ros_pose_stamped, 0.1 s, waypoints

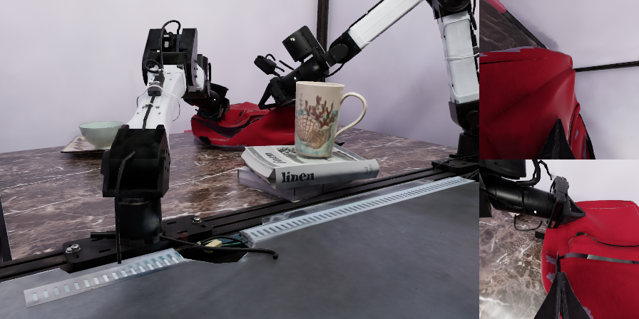R 387 -69 126, 75 37 -56, 43 -90 -1, 4. L 562 -52 97, 51 -79 -34, -1 -40 92, 0. Camera -552 563 269, 83 -49 -25, -51 -86 -1
right_pose: {position: {x: 0.3865, y: -0.0686, z: 0.1261}, orientation: {x: -0.860, y: -0.195, z: -0.459, w: 0.109}}
right_gripper: {position: 0.0036}
left_pose: {position: {x: 0.5619, y: -0.0519, z: 0.0968}, orientation: {x: 0.806, y: 0.139, z: 0.222, w: 0.531}}
left_gripper: {position: 0.0000}

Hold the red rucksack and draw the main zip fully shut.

right_pose: {position: {x: 0.3834, y: -0.0811, z: 0.1329}, orientation: {x: -0.857, y: -0.185, z: -0.470, w: 0.106}}
right_gripper: {position: 0.0000}
left_pose: {position: {x: 0.5645, y: -0.0457, z: 0.0850}, orientation: {x: 0.814, y: 0.154, z: 0.222, w: 0.514}}
